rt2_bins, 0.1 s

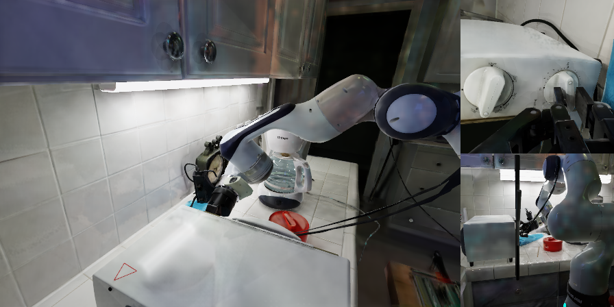R 654 144 70, -3 93 -36, 15 -35 -92, 14. Camera 394 537 492, 39 -85 -34, -90 -43 3

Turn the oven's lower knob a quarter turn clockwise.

0 128 128 128 128 130 127 211
